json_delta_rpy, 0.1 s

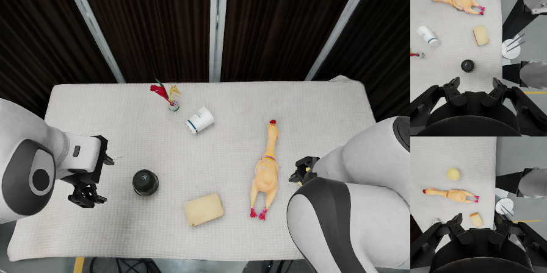R 338 -177 273, -4 15 -99, -100 -3 4, 85. L 353 268 229, -1 -24 -97, -100 -4 2, 85. Camera 203 9 885, 40 4 -91, 9 -100 0

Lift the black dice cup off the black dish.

{"right": {"position": {"x": 2.5, "y": 15.9, "z": -4.3}, "rotation": {"roll": 2.2, "pitch": 0.0, "yaw": 0.2}}, "left": {"position": {"x": 6.1, "y": 2.9, "z": -11.8}, "rotation": {"roll": -3.1, "pitch": -0.3, "yaw": 0.5}}}
